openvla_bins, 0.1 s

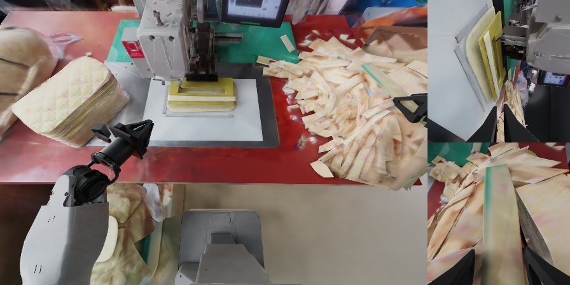R 517 -115 402, -16 -53 83, 98 -14 10, 49. L -195 -56 452, 42 -69 59, 9 -61 -78, 7. Camera 516, 0 -35 -94

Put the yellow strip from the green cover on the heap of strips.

127 128 124 128 127 128 176 128 128 128 128 128 128 17
